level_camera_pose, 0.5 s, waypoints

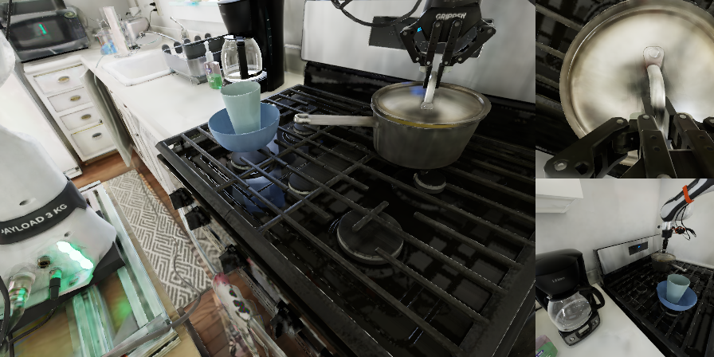R 272 191 483, 0 100 0, -90 0 44, 13. Camera 371, -7 62 78, 99 12 0
R568548371500600500410500544013

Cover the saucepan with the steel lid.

R568549371500600501410500544000
